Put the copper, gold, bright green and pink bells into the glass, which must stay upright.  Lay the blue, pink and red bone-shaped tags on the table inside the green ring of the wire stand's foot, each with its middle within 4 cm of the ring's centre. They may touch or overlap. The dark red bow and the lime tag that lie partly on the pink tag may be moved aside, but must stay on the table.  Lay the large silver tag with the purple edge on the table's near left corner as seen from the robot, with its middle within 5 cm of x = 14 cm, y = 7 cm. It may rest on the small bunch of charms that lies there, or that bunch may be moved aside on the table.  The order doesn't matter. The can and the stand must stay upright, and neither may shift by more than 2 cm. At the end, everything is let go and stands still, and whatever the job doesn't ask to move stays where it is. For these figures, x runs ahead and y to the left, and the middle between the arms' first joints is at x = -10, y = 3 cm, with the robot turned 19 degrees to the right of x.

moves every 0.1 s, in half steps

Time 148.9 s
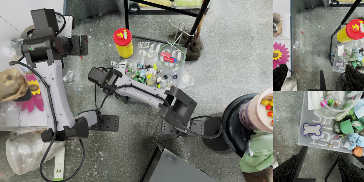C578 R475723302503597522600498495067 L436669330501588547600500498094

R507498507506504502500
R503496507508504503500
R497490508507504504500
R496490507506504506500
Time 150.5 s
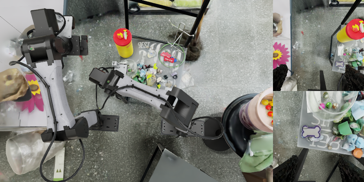C578 R476723303502597525600500493067 L436669330501588547600500498094

hold
hold
hold
hold
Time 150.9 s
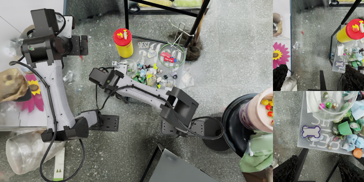C578 R476723303502597525600500493067 L436669330501588547600500498094

done
